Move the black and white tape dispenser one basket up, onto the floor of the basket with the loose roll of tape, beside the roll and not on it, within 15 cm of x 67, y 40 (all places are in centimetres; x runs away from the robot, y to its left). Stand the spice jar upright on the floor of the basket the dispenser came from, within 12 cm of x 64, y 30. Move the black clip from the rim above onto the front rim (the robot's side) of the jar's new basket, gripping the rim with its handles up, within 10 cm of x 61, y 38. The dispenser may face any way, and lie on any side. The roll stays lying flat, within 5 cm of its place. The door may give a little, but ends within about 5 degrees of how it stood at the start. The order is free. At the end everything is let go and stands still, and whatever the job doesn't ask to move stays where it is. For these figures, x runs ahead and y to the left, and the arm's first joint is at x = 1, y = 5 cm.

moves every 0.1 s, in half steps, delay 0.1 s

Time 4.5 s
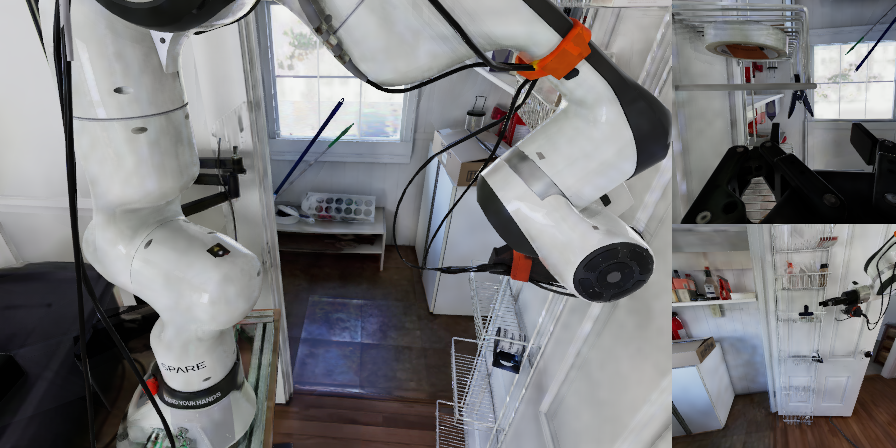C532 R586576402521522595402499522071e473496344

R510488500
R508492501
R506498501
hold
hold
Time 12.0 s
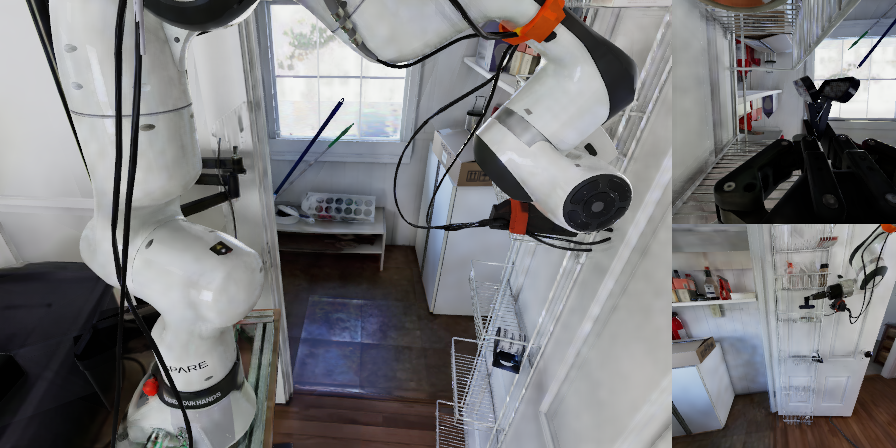C532 R589568423520522595402500521012e472496347

R391522513
R396524510
R414548505
R432568503
R450588502
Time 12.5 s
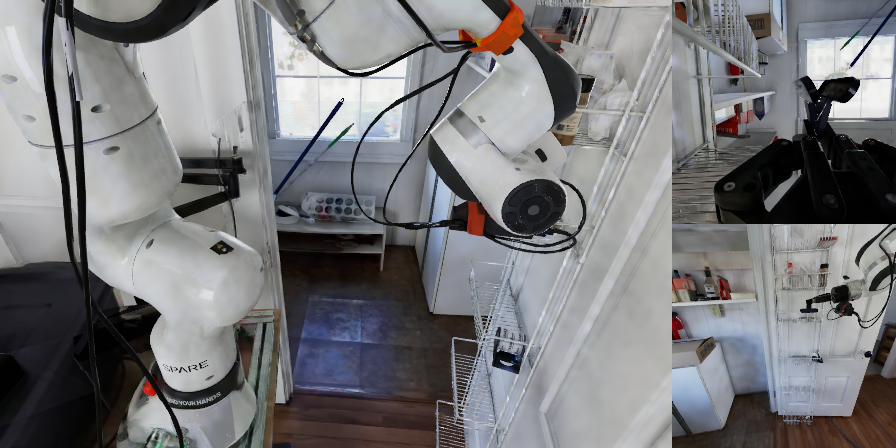C532 R573573425519521596402499520012e466495336

R472600502
R486606504
R501612504
R509594503
R512598500
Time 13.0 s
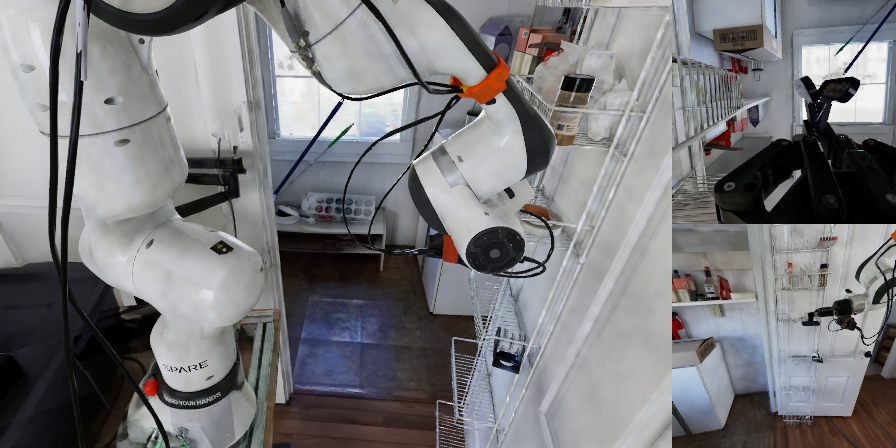C532 R567589426519521596402498519012e469496343

R514600500
R517606495501504496490
R517592493499504494490
R521598493499504494490
R526600496499504494490
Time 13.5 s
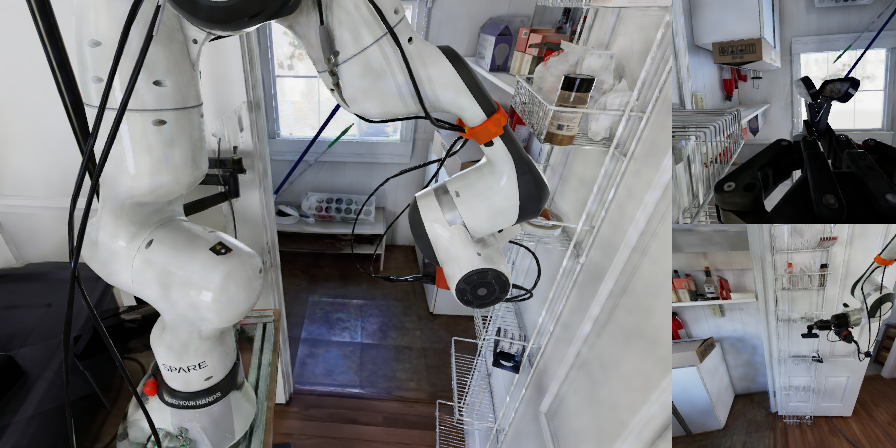C532 R567604425518521596402497519012e478500359

R530606497499504494490
R530590499499504494490
R542592497499504494490
R554590496499504494490
R566596492499504494490
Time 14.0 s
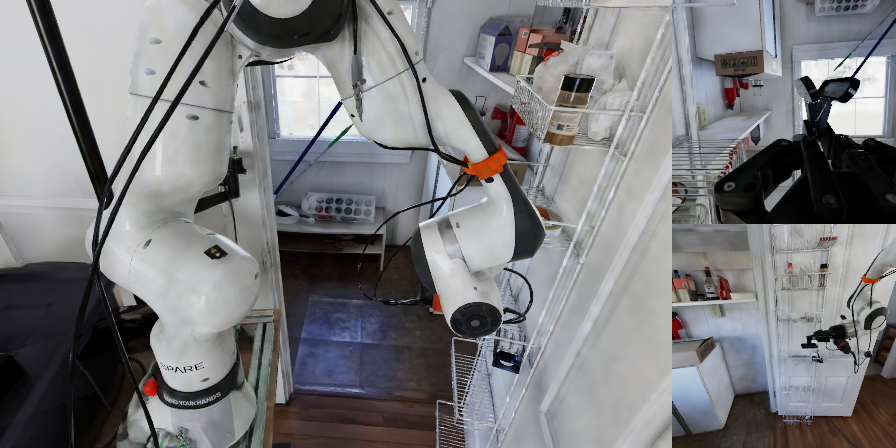C532 R569618425518521596402497520012e487508372

R557582491499502494490e566582573
R565580490499502492490e567590568
R575580490501502492490
R583580489501502492490
R573570489501502494490
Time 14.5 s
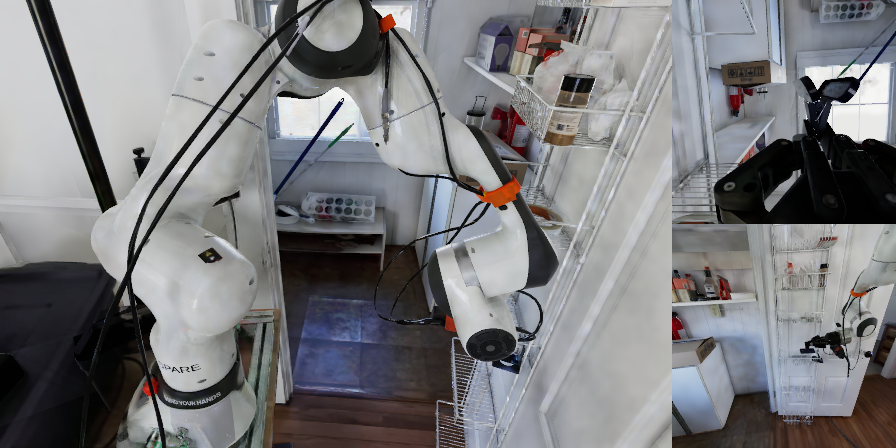C532 R578630424519522596402498519012e497519380

R569566489501504494490
R561556490501504496490
R558548493501504496490
R552542494e534564525
R548536495503504495490e530560524
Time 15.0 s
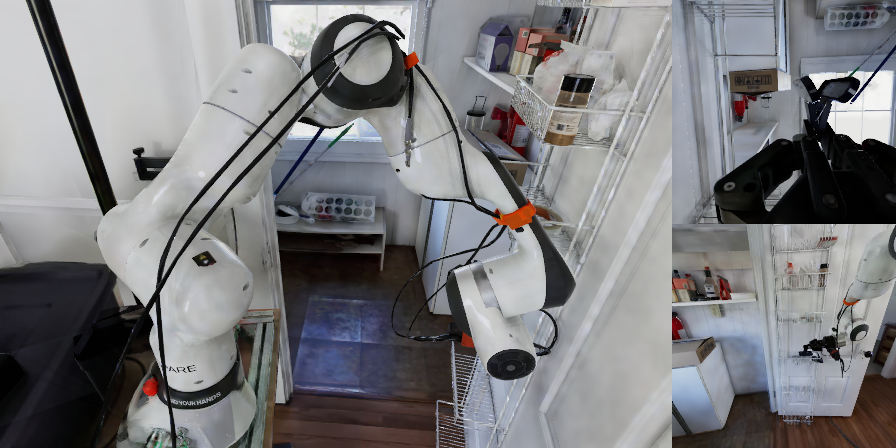C532 R586639423518523596402499519012e505529384

R541532493504504497490
R537530492
R537526490
R537522488503504495490
R535520490503504495490
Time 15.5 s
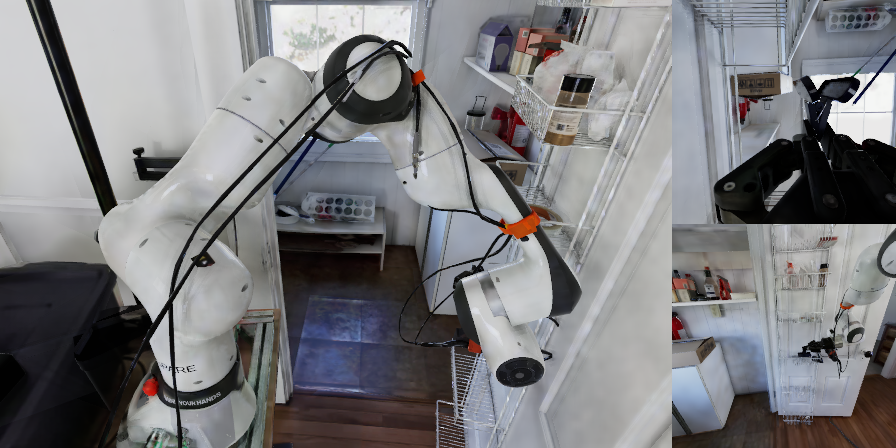C532 R590643423518523596402498519012e508535386

R531518491503504495490e513540516
R527516494504504497490e511534517
R521514493504504497490
R519510493501504496490
R519508491501504496490
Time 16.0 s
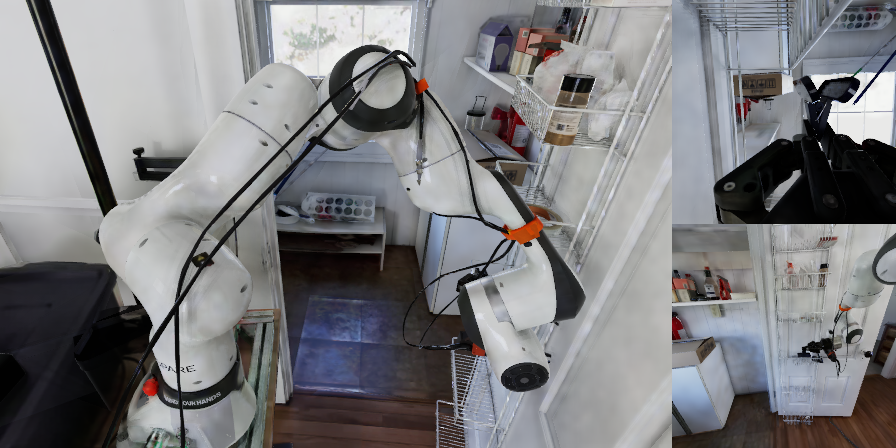C532 R591644423518522596402498519012e509537387

R519506491501506496490
R519506491501506496490
R513506492
R508506497
R502506500
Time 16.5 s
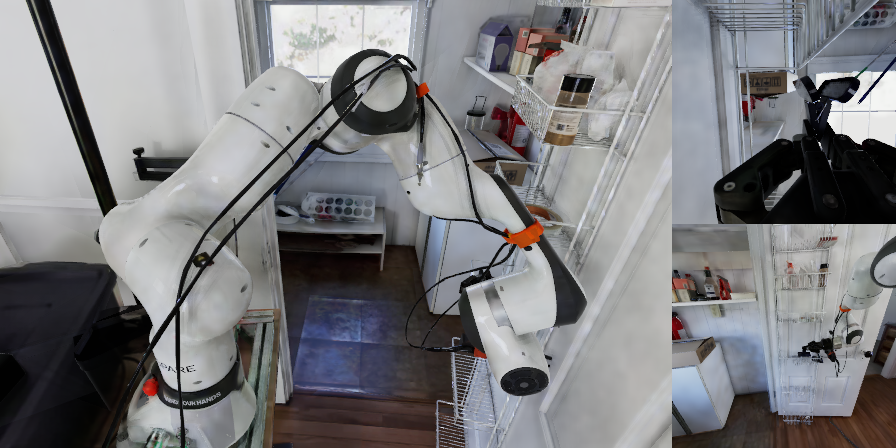C532 R594645421521521596402499521012e509539387

hold
hold
hold
hold
hold
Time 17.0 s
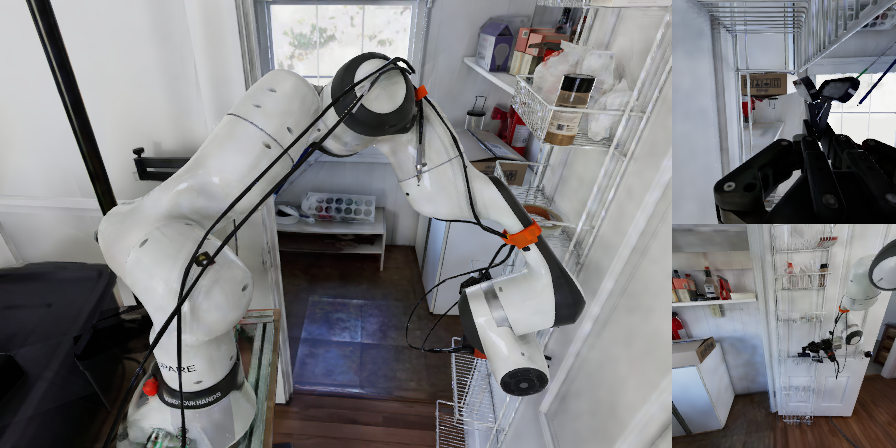C532 R594645422520521596402500521012e509540388

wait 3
R500510500
R500520500
R500526500
R500524500
R500524502
R503522504
R503524506e509528509
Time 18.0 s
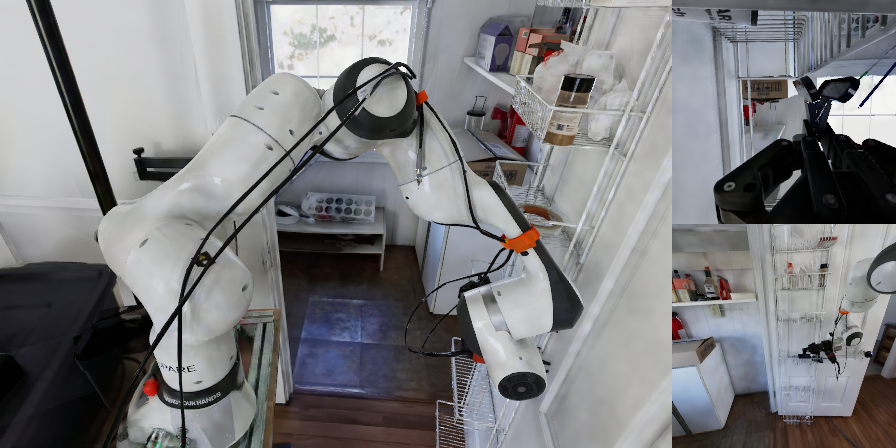C532 R593649421521522595402499521012e510542389

R503524506e509532509
R503526504
R501522504
R501516504
R501510506
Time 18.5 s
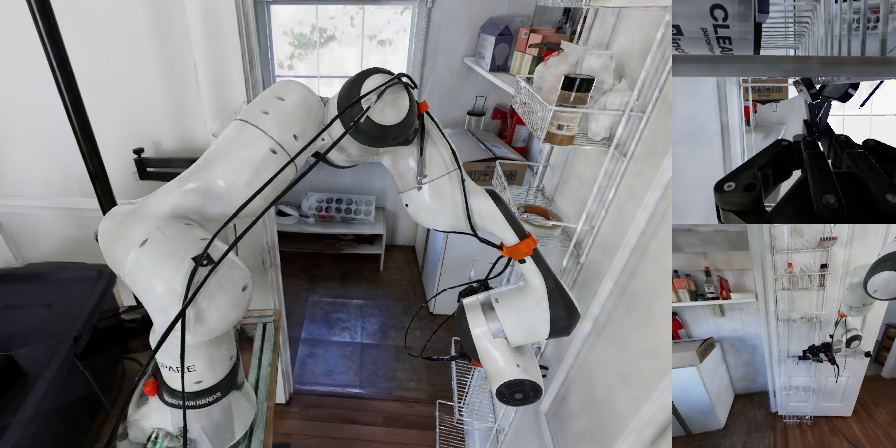C532 R593652421521521595402499522012e511545390

R501506506
R501504506
R501504504
hold
hold
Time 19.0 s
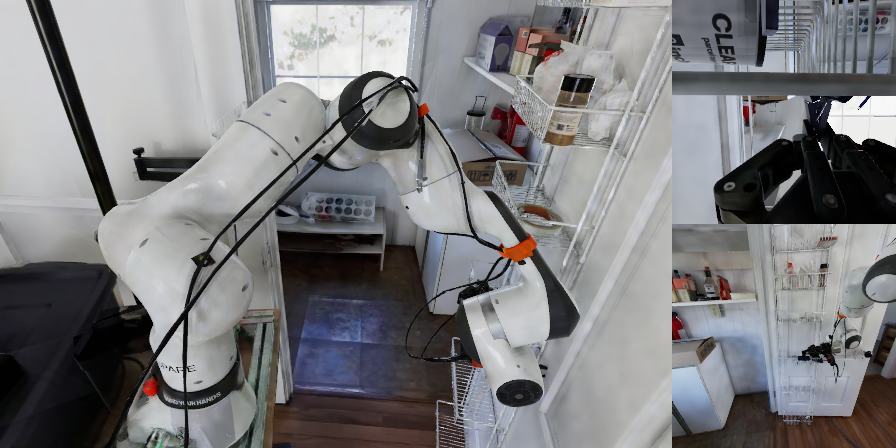C532 R594653422520521596402500521012e511546390

hold
hold
hold
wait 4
R500498498500500500540
R500498500500500500540
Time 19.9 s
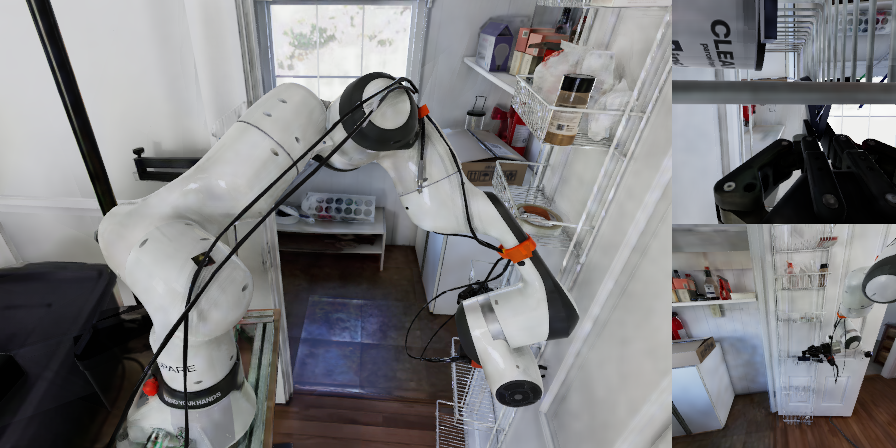C532 R594653421521521596402500521013e511547390

R500498500500500500540
R498498500500500500540
R498498500500500500540
R500498500500500500533
R500498500500500500524
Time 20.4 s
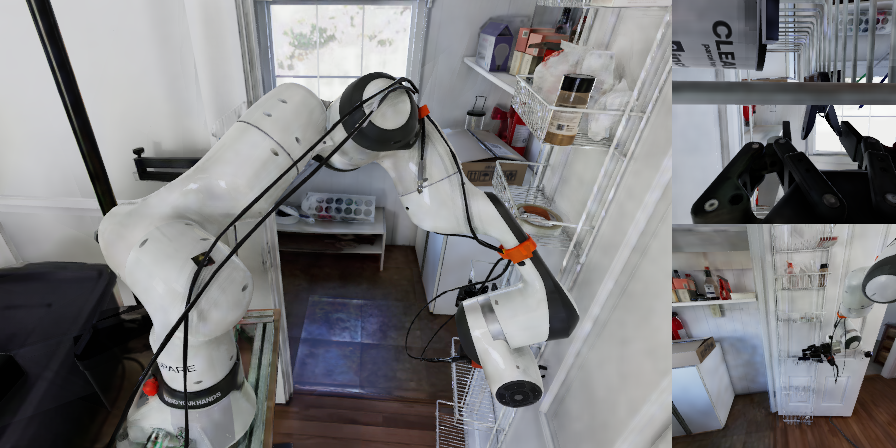C532 R594653422521521596402500521062e511547390

R500498500500500500514
R498498500500500500505
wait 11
R494490477
R489480453
R484474426
